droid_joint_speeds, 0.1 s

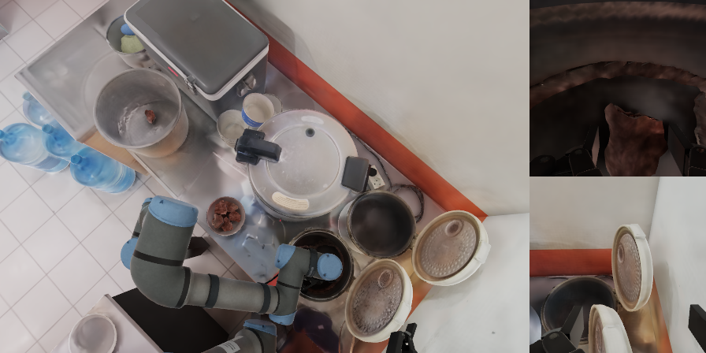R joints 43 -123 107 -122 -52 -31, 466 -377 569, 85 -2 -53, -1 -100 2, 87. L joints 31 -63 94 -115 -98 126, 392 -162 76, -17 2 -98, 10 100 0, 61. Camera 365 30 1225, 15 15 -98, 71 -70 0

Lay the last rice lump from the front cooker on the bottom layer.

[0.00, 0.00, 0.00, 0.00, 0.00, 0.00, 0.01, 0.00, 0.00, 0.00, 0.00, 0.00, 0.00, 0.57]
